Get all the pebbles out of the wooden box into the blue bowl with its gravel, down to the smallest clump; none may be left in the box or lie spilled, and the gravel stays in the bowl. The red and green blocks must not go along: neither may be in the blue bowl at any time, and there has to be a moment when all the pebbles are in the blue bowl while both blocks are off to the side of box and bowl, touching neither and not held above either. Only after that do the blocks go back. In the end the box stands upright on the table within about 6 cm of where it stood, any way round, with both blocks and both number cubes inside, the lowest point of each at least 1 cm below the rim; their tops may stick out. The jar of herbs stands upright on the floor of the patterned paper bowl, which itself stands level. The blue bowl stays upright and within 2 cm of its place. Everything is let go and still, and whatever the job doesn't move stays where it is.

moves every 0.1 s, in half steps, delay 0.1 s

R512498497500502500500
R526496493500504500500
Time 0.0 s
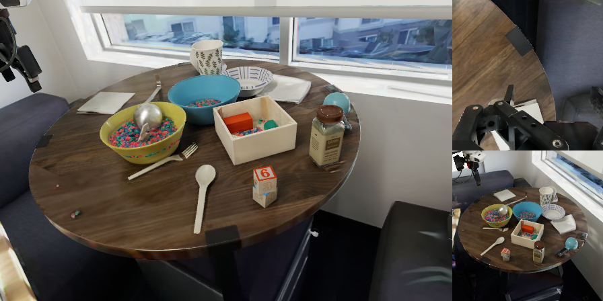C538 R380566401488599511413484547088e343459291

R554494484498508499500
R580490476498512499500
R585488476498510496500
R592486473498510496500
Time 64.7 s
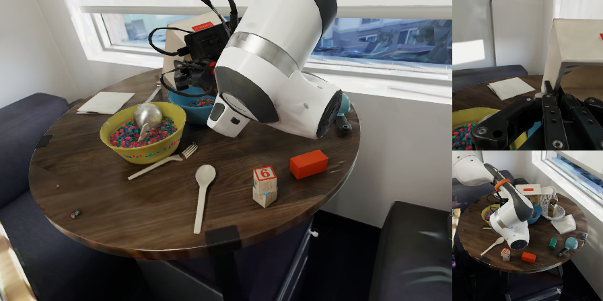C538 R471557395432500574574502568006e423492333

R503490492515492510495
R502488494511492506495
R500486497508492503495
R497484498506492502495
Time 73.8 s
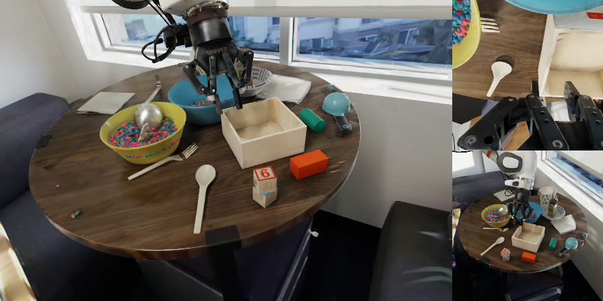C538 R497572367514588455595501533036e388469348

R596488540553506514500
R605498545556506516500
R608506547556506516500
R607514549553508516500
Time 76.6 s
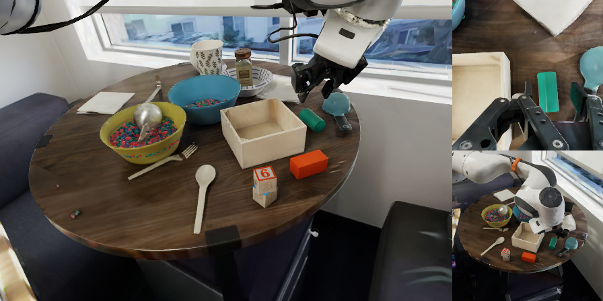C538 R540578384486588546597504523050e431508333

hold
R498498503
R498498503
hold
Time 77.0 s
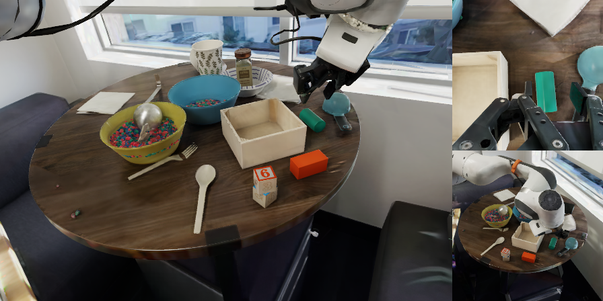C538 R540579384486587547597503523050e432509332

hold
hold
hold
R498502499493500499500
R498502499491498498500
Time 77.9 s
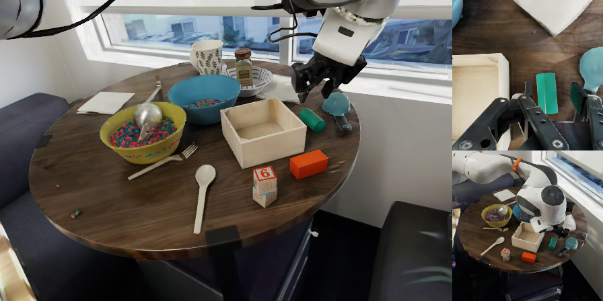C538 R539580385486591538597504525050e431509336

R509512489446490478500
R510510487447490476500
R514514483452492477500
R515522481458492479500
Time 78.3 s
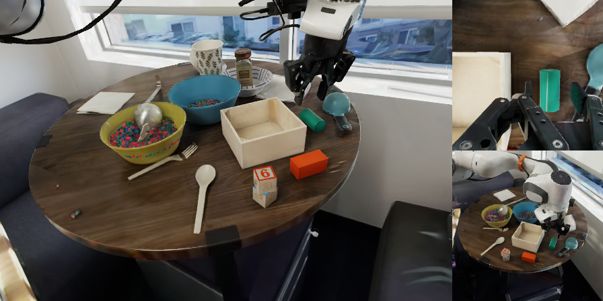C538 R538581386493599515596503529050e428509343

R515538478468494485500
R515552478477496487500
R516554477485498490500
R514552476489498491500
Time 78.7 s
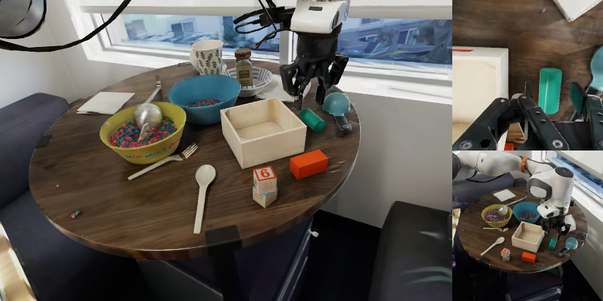C538 R538586386497600504595502531050e427510347

R512536479491498493500
R510524480492498494500
R510510485492498494500
R510502485493498492500
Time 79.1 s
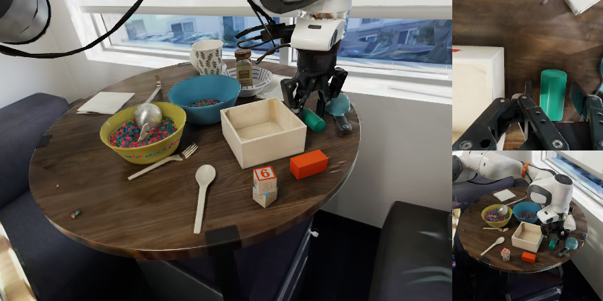C538 R539592385497600503595502530050e427512348

R511500486493498492460
R510500485493498492460
R508500486494498495460
R507500485494498495463
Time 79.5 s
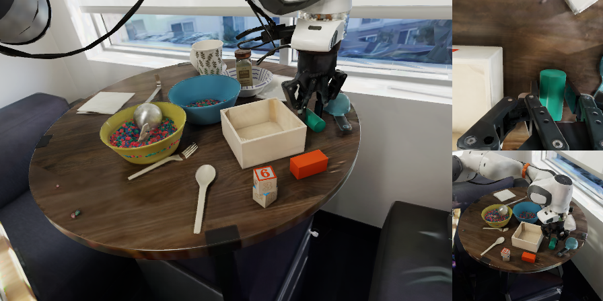C538 R540592385498600502595501530029e427512348

R504498488494498495472
R502500491495498496472
R497486495498498499472
R495474496
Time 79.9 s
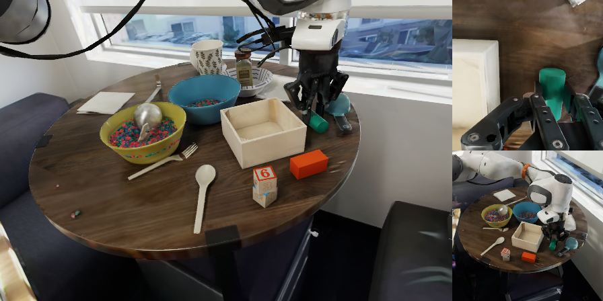C538 R541592384500600499595500531028e426512348

R495434496
R496398499
R482374494503500500490
R470364489504500498490
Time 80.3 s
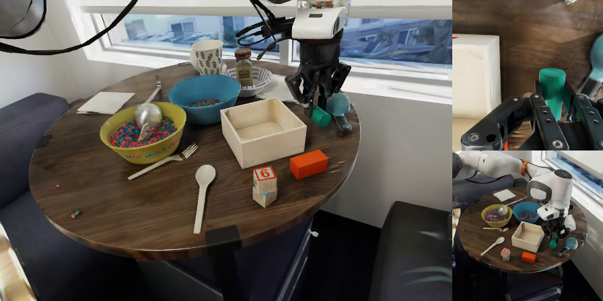C538 R542583383503600499595498531028e424507348

R450394479505500494490
R440434479505500497490
R422464469507500491490
R416482467509498489490
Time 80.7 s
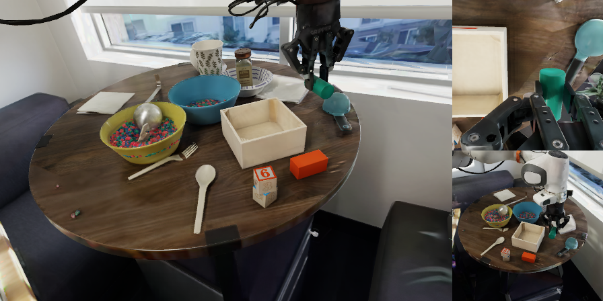C538 R539570380509600500595491529028e417494348

R402494456510496485490
R389498451511496483490
R388498452512496484490
R391518457513494487490
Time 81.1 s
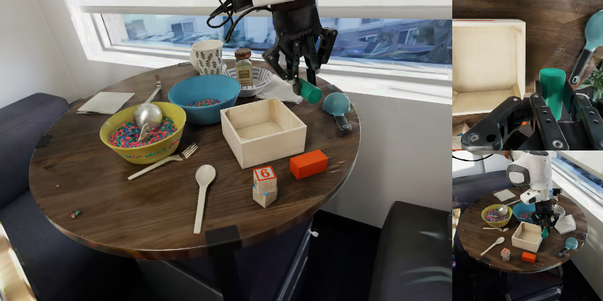C538 R532570375518598502594482528028e406481347

R403534464511494489490
R433552475509494492490
R460556483505494494490
R482548494502496497490
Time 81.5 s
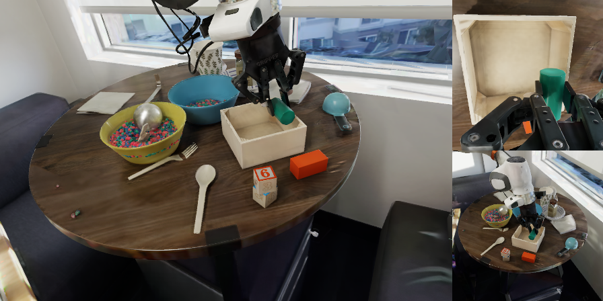C538 R518579369524597505593476527028e396471342

R498538503504496498490
R510528510507496498490
R519524512507496498490
R523522510507498498490
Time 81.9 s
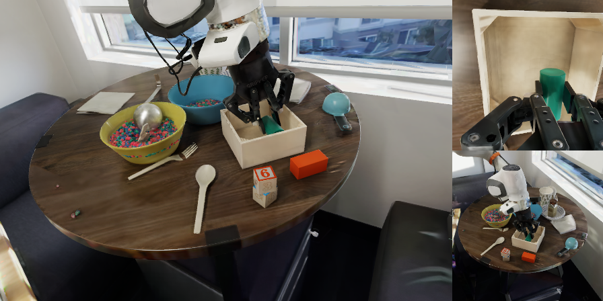C538 R515585368524597505593476528028e396471342

R525520507506498499490
R527516508
R527514508506498499490
R528514509507498498490
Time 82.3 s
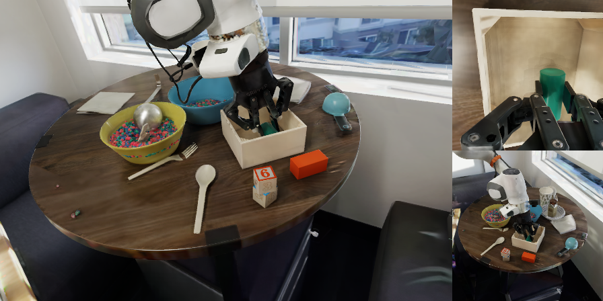C538 R515589367524597504593476528028e397472343

R528514509507498498490
R528508509507498498490
R525504510507498498490
R525498510507498498514
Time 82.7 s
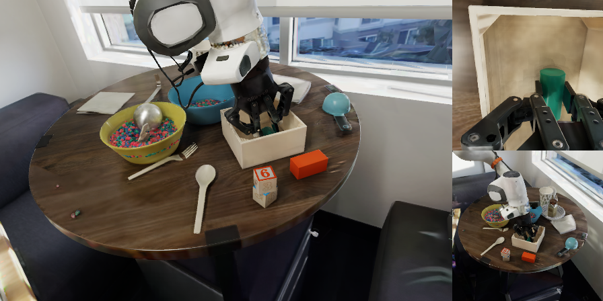C538 R516591367524597505593476528028e398473344

R524496511506498499509
R524496511506498499509
R524496511506498499500
R524496509
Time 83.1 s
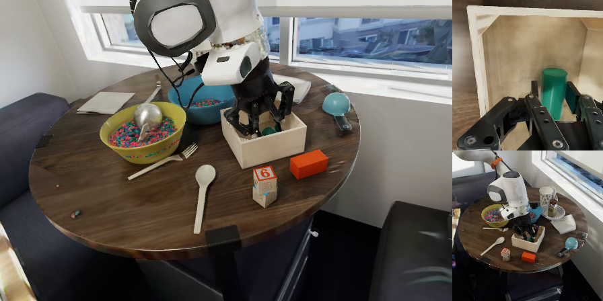C538 R516591368524597506593475528037e399473344

R521496506
R513500506
R506502505
hold
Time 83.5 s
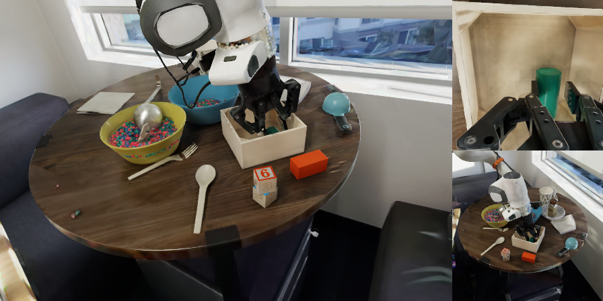C538 R519590368525596507592474528037e400474344

hold
R496498499
R494498498
R494496498
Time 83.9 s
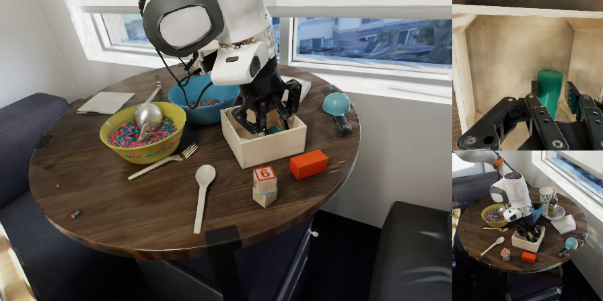C538 R519591369525597507592474529037e401475344

R494496498
R495496496
R497496498
R497496498
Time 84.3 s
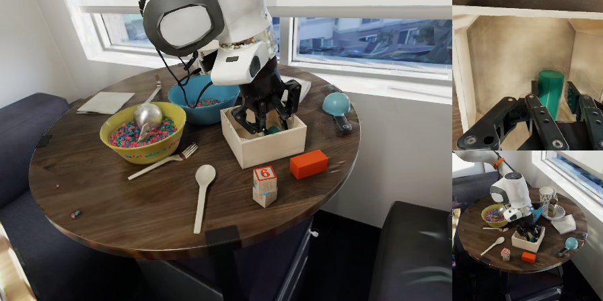C538 R519591369524597507592475529037e400474344

R497484498
R497474498
R498442496
R497414495
R505404474495500506500
R513406454493500512500
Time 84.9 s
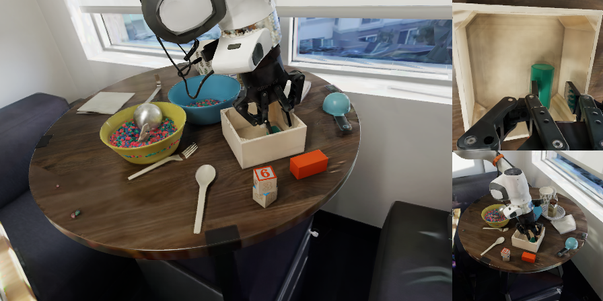C538 R520582368523597509592475529037e399473342

R523442432491500518500
R535476420488500521500
R539506419487498520500
R543530429486498517540
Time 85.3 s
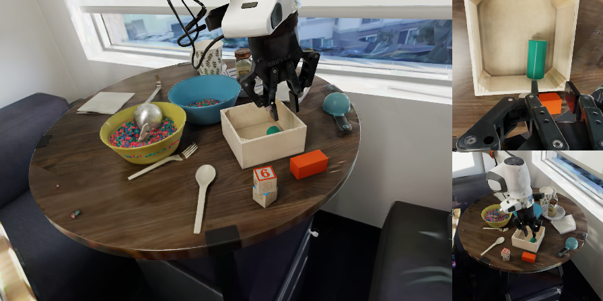C538 R522573358513599508595486528037e401472339

R541542448486498514540
R537546466487498513540
R533542478490496510534
R531536484491496508525
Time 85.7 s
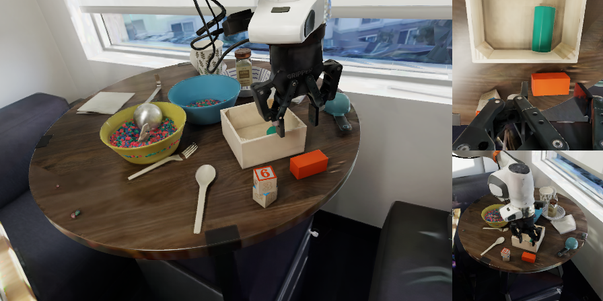C538 R526577350505600503595494529067e407477339

R526528487493498505515
R523524490496498505506
R519524492
R518526494496500505500
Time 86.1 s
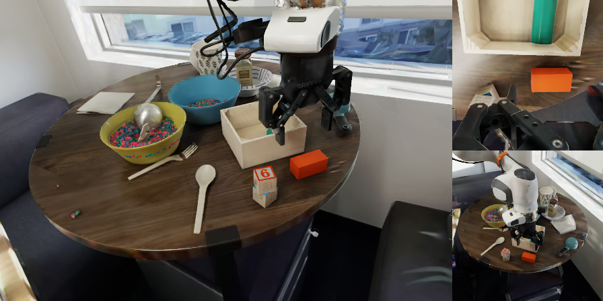C538 R527579348502600501595498530083e410480340

R516526492
R517524495
R514520498
R513516500
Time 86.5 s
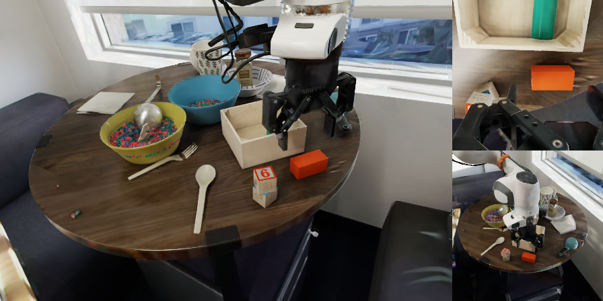C538 R528581347501600500595499530083e412482340

R510512503
R510512503
R510510503
R509510502
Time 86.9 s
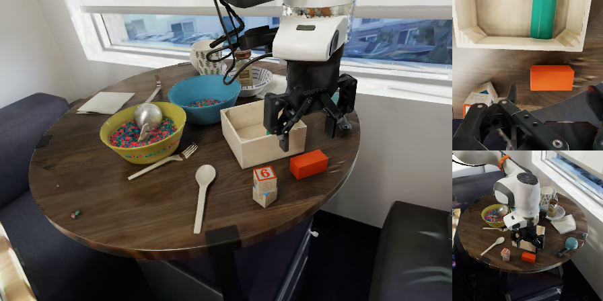C538 R529582347501600500595499530083e413483340

R507508501
R504506501
hold
hold
